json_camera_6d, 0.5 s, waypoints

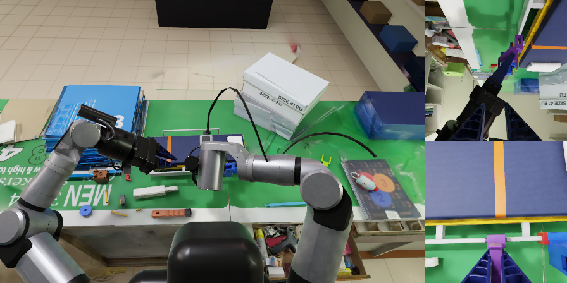R -23 96 913, -9 6 99, 100 -2 9, 12. L -127 69 806, 74 35 57, -10 -78 62, 23. Camera 922, 4 -59 -81
{"right": {"position": [-0.023, 0.096, 0.913], "rotation": [-0.027, -0.998, 0.056, 0.996, -0.022, 0.090], "gripper": 0.012}, "left": {"position": [-0.127, 0.069, 0.806], "rotation": [-0.662, 0.513, 0.546, -0.098, -0.782, 0.616], "gripper": 0.023}}

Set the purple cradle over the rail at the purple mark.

{"right": {"position": [-0.023, 0.099, 0.916], "rotation": [-0.027, -0.998, 0.058, 0.996, -0.022, 0.090], "gripper": 0.000}, "left": {"position": [-0.127, 0.069, 0.806], "rotation": [-0.663, 0.513, 0.545, -0.100, -0.782, 0.615], "gripper": 0.022}}
